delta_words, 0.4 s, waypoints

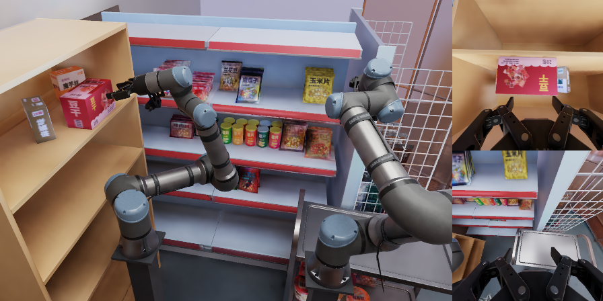R 487 614 1149, 7 87 48, 99 1 -16, 87. L -440 511 1216, -95 27 18, -18 3 -98, 88. Camera 1272, 0 54 84, 100 0 0

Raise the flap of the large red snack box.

L left 10 down 15 near 5 tipnear 2 tipright 1
